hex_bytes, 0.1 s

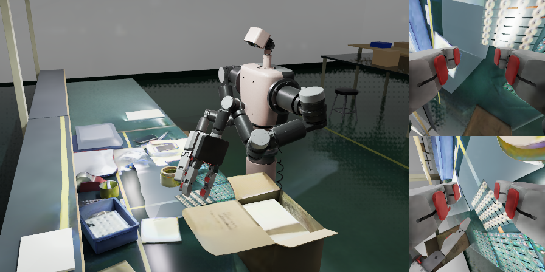R -109 811 1566, -29 58 -76, 21 81 54, 84. L -42 789 1427, -34 90 -28, 74 44 50, 83. Camera 865, 0 34 94, 100 0 0

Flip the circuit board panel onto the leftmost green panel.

8008008008008008003707EA81286D7FC808805364
